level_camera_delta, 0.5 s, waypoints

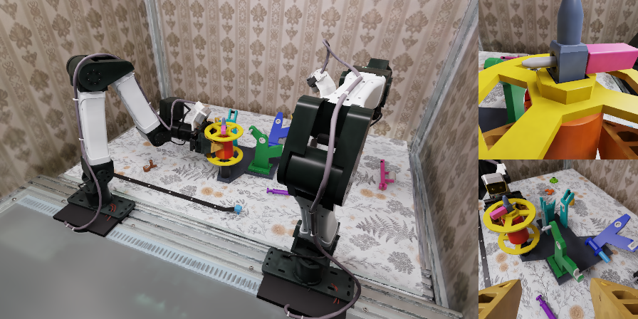R 163 325 655, -57 45 69, 76 -1 64, 53. L -50 454 739, 94 7 -33, -33 -7 -94, 52. Camera 598, 0 58 82, 100 0 0

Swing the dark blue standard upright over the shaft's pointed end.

R500500500500500500501 L499463498506502493496
